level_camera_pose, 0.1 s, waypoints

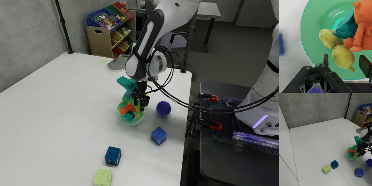R -3 591 570, -4 98 -20, -58 15 80, 57. Camera 663, 0 65 76, 100 0 0
R499648392496598480442515580057

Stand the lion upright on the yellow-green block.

R498648392494597478441514580049
